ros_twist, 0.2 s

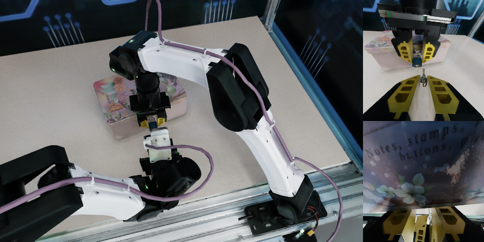R 305 -21 70, -19 3 -98, -2 -100 -3, 24. L 243 -32 73, 95 -10 -30, -8 -99 8, 12. Camera -103 -8 702, 53 -13 -84, -23 -97 0

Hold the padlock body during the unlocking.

right_twist: {linear: {x: -0.004, y: -0.002, z: 0.002}, angular: {x: 0.00, y: 0.02, z: 0.03}}
right_gripper: {position: 0.000}
left_twist: {linear: {x: 0.002, y: -0.001, z: 0.003}, angular: {x: -0.01, y: -0.01, z: -0.01}}
left_gripper: {position: 0.000}
